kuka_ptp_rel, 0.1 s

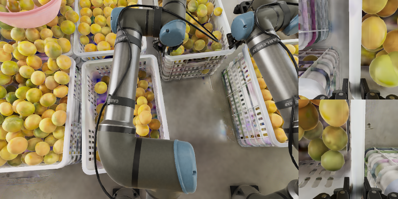R joints -74 -126 -50 -98 91 9, 730 -234 269, -6 -1 -100, 11 -99 0, 21. L joints -96 -124 -53 -98 90 -13, 693 98 278, -6 -1 -100, 11 -99 0, 21. Camera 256 190 958, 29 -1 -96, -2 -100 1

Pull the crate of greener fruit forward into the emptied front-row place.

R: PTP_REL {A1 0.00, A2 0.43, A3 -0.74, A4 0.25, A5 -0.01, A6 0.09}
L: PTP_REL {A1 -0.08, A2 0.26, A3 -0.29, A4 -0.20, A5 -0.04, A6 -0.23}
